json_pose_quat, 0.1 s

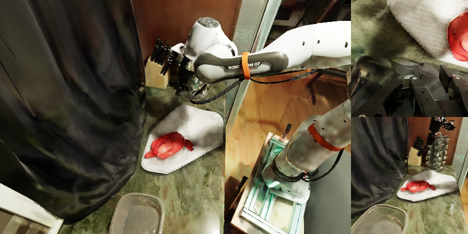R 557 48 272, 30 5 -95, -61 78 -15, 32. Camera 207 598 880, 35 -53 -78, -84 -55 0
{"arm": {"position": [0.557, 0.048, 0.272], "rotation": [0.151, -0.333, 0.930, -0.026], "gripper": 0.032}}

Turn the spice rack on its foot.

{"arm": {"position": [0.523, -0.009, 0.338], "rotation": [0.218, -0.219, 0.951, -0.031]}}
